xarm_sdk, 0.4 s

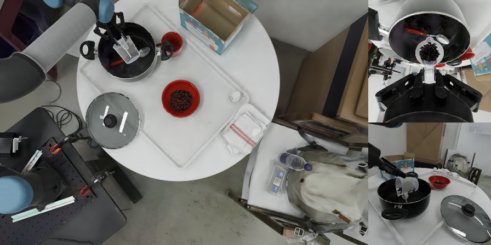R 617 193 183, -12 -80 -59, 99 -14 0, 23. Camera 494 -285 1260, 7 7 -100, 71 -70 0
arm.set_servo_cartesian([616.6, 193.3, 182.6, 179.9, 53.6, 81.7])
arm.set_gripper_position(230)

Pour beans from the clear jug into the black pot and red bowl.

arm.set_servo_cartesian([613.5, 171.9, 224.6, 179.9, 42.8, 81.4])
arm.set_gripper_position(0)
